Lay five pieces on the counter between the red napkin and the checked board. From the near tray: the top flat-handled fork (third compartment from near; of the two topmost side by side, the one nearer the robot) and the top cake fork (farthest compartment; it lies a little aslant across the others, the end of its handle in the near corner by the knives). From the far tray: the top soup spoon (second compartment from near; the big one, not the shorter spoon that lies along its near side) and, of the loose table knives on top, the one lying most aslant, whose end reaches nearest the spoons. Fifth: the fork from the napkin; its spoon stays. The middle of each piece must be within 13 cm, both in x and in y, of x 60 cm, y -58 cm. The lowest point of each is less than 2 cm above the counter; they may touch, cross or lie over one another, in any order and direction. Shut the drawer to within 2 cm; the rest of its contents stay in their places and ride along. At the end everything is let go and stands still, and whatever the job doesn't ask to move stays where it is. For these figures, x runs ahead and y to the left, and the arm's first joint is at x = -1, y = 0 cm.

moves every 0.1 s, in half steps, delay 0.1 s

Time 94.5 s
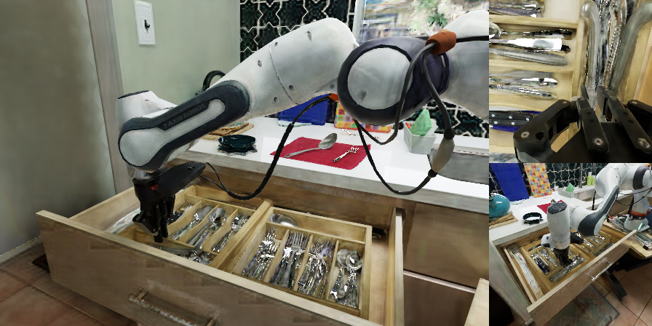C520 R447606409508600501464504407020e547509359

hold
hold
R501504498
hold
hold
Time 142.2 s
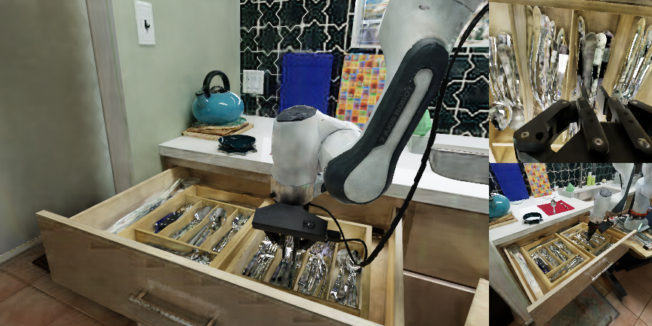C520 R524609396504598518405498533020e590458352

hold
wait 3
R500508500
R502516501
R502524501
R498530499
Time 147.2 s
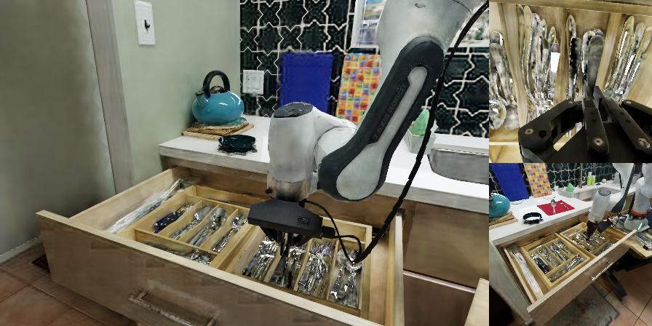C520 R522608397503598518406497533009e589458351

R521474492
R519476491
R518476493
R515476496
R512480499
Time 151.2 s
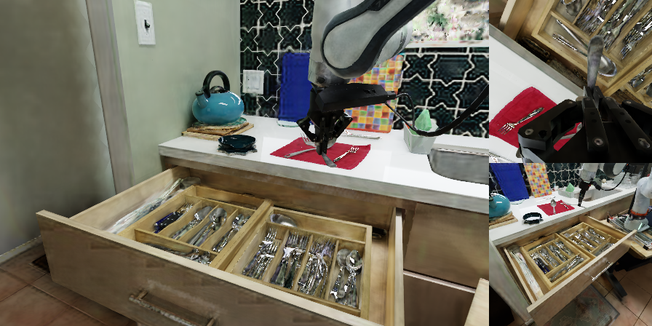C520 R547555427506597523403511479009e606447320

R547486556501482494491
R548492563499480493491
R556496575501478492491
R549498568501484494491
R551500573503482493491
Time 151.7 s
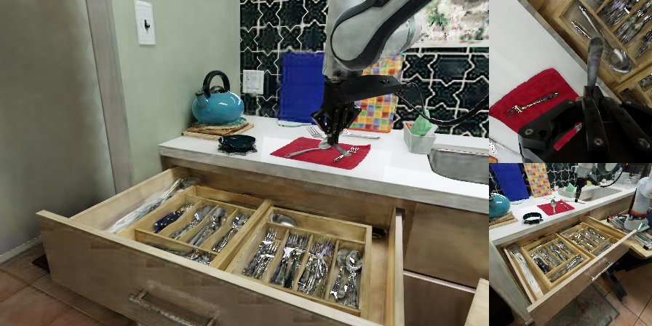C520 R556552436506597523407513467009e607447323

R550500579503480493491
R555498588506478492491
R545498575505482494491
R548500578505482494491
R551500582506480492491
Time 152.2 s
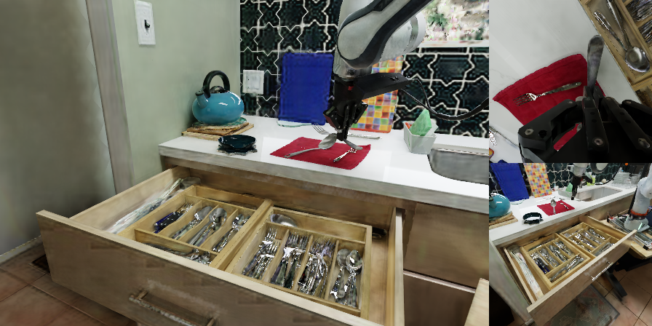C520 R565552448505597523411516456009e607448330

R556500591506476492491
R547500576506482492491
R550500579506480492491
R551500582506480492491
R558500592508476493491
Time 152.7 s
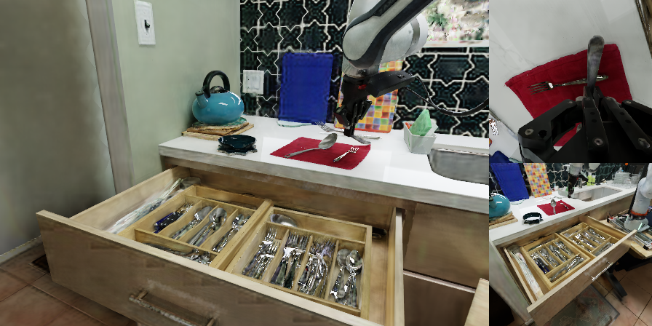C520 R574552459505597525418518446009e607449337

R549500577507482494491
R550502579505482494491
R549502581505480494491
R552500589505478494491
R543500576504482495491
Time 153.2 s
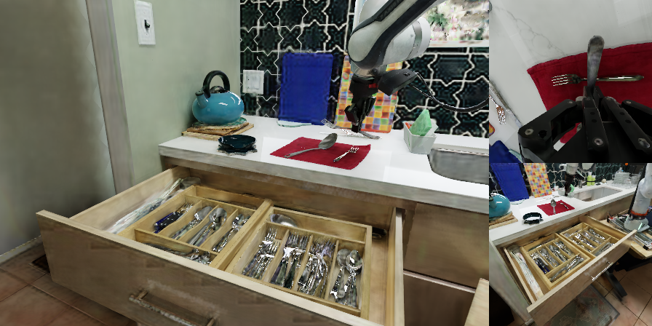C520 R584552472506596527427522436009e608451345

R544502579503482497491
R545502581503482497491
R552500589504478495491
R544500574504484495491
R546502578504484495491
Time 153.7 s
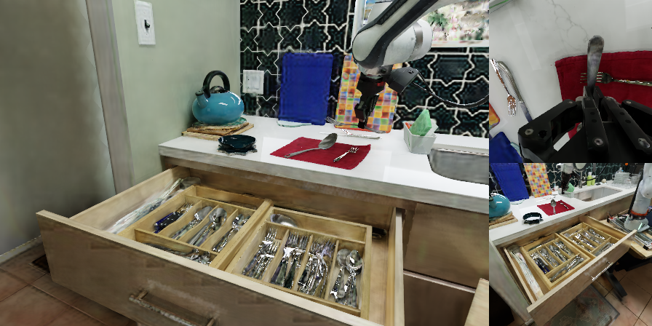C520 R593552484505596528436525427009e609455353

R546502579504482495491
R553502587502478495491
R544502572502482496491
R547506576502486496491
R549510577499488497491
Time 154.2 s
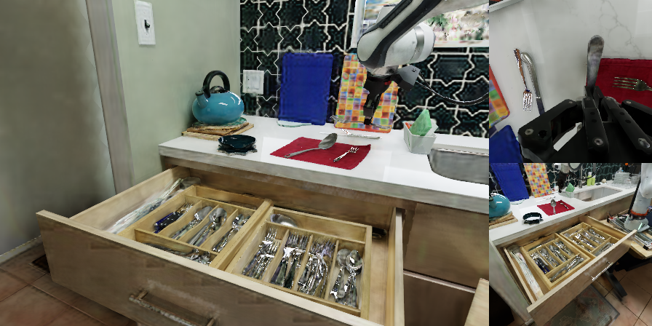C520 R602552496504595531447528420009e611459362

R552512585499488497491
R541510571499490497491
R538526572
R534540572
R534548572
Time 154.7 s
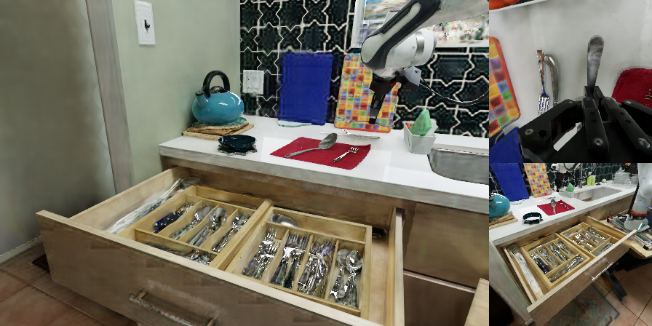C520 R610554508504595531452529417009e614466371

R528542561
R521544551
R514542541
R509538535
R507534529
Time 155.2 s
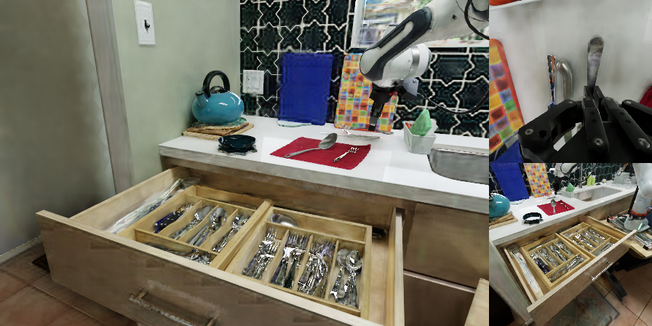C520 R614563516503595530453528416009e615474379

R506524525
R506518520
R507516518
R506516516
R507514514
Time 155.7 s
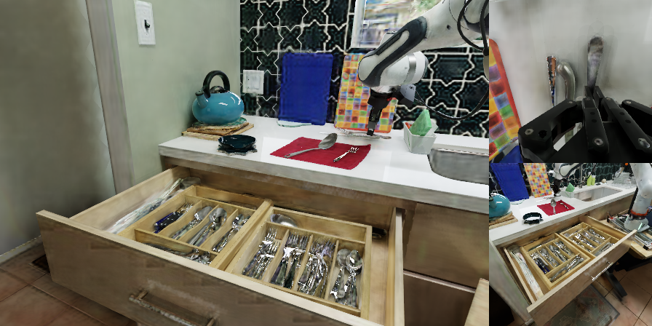C520 R615567519503595530453528416009e615478383

R504516515
R506516516
R506516516
R504512515504502500514
R505506513504502500508
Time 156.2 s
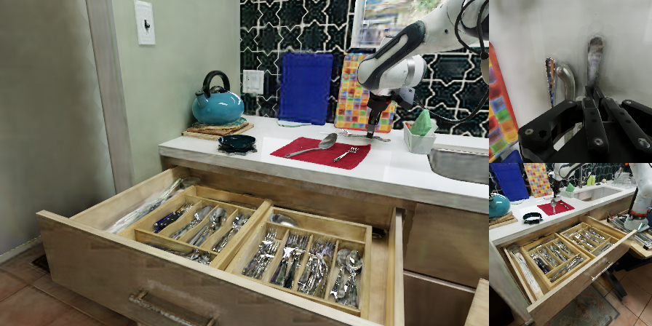C520 R615570519503596529453527416009e616479384

R505502513504502500507
R505500513
R504502511
R504504511
R504504506
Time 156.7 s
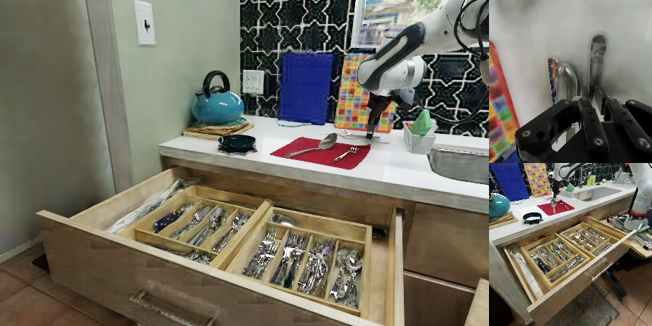C520 R615570520503595530453528417016e616480384

R500504504
hold
hold
hold
hold
hold
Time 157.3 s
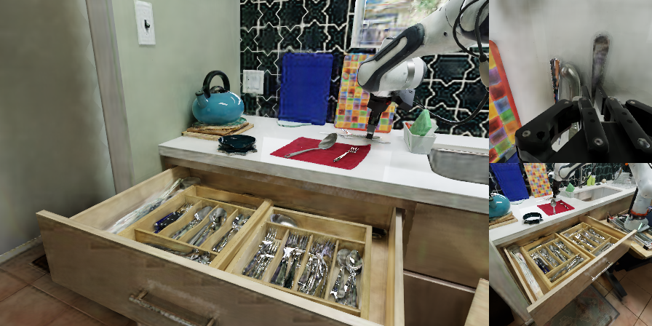C520 R616570521503595531452529417016e616480384

hold
hold
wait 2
R500490496
R500478491
R498460484
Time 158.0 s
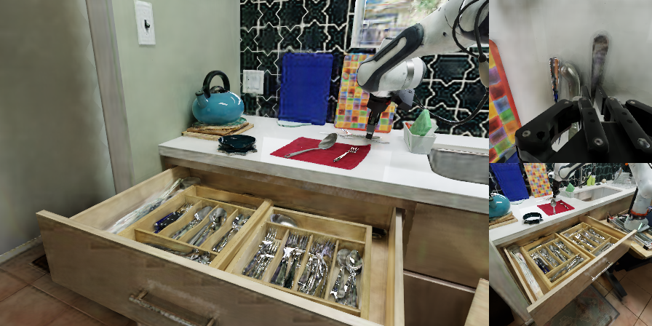C520 R615570521503595531452529417016e615480384

R497442477
R483414460
R468392440
R447404422496502500508
R431424410494504499508
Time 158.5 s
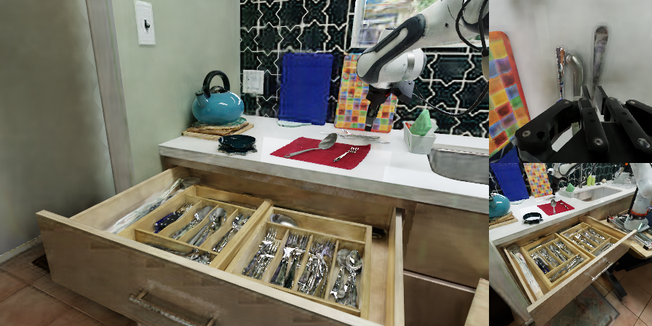C520 R612561521503594533452531418017e614477382

R424448405491506500506
R445468416492506499500
R450480421492512499500
R450486421489518500500
R444488420489524500500
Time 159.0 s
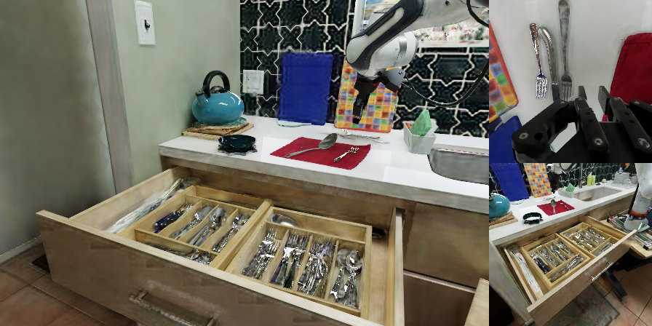C520 R597554512501595532447527420024e610469374

R455486429490520498500
R452484430490522498500
R453484429490524498500
R446484425489526500500
R461484435493520497500
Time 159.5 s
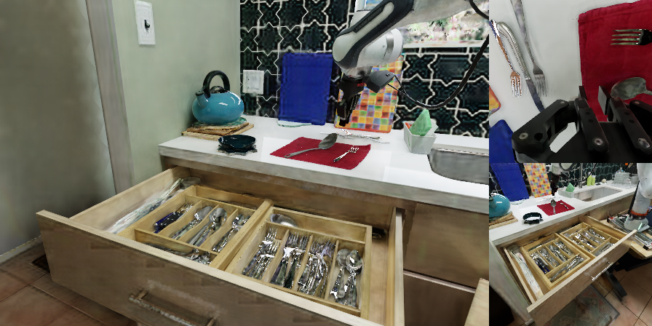C520 R583555504501596526434520427024e605467371

R458482433493520497500
R456482432492522499500
R449482427492526499500
R462482437493520497500
R459482436493522497500
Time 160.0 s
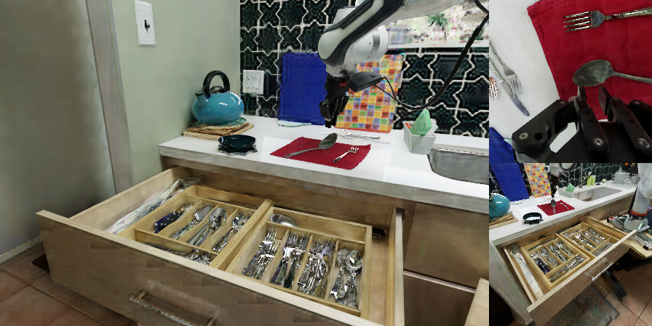C520 R569555496500597523424515437024e601465369

R455484434492524499500
R448484431492526499500
R462484437493520497500
R459482436492520499500
R456482437492522499500
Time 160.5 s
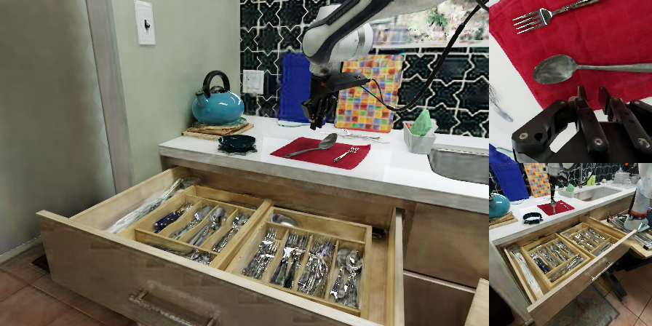C520 R556555489500598519415509449024e597465366

R447482432491526500500
R459482440492520499500
R453480439491522500500
R448480440490524502500
R438480437491526505500
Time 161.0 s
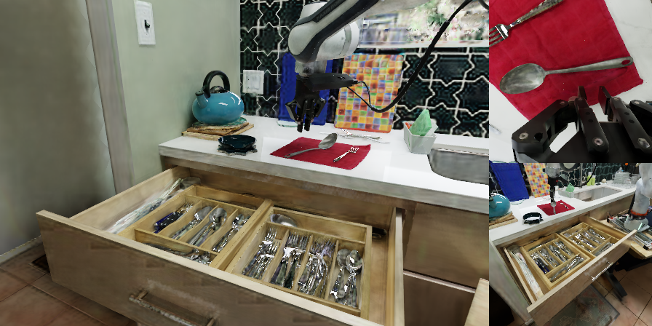C520 R544555481500599515408506461024e594465365

R449478447492520503500
R446480445492520503500
R442482443489524504500
R433482439489526504500
R448484450492520503500
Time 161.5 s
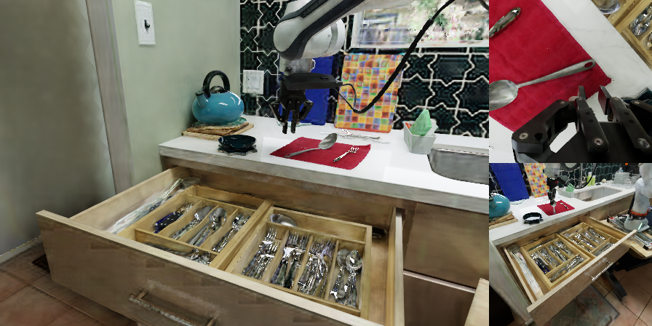C520 R531555473498599512403501476024e590465363

R443490451492520503500
R441496450489524504500
R434502446489526504500
R445500456490520502500
R443506457490520502493
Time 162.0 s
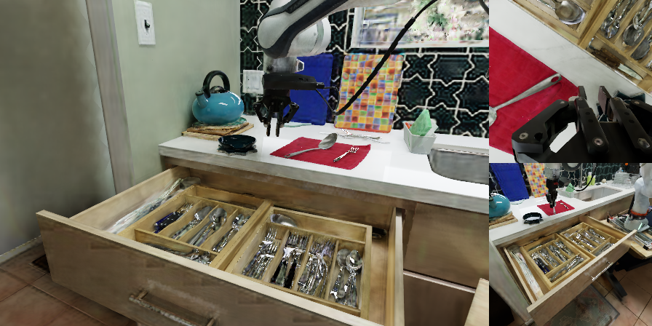C520 R518555465495599509401496490024e587465362

R441512456489524504493
R433518453489526506495
R447514461491520505500
R445520462492522503500
R442526463493524506500
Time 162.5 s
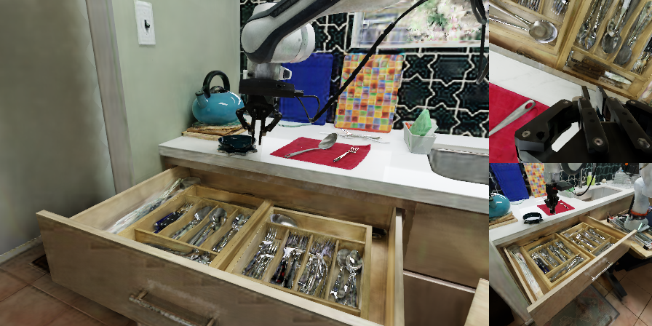C520 R506560458493600505400492505017e583467362

R434534462492526507500
R446528469495520506500
R449536471495520506500
R449544471495524506500
R447552467492526507500
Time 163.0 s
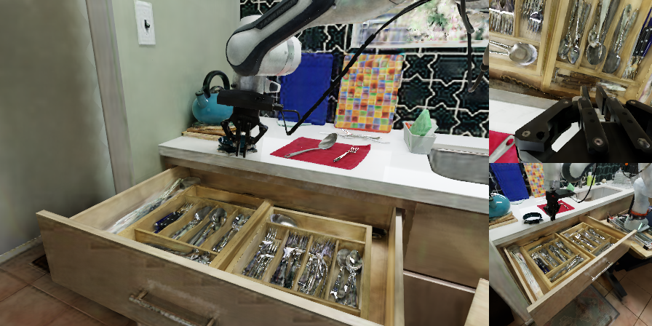C520 R495567451489599503403489520017e578470362

R458542470493520506500
R458548470493520506500
R458552470495524506500
R454558466494526508500
R463548470495520506500
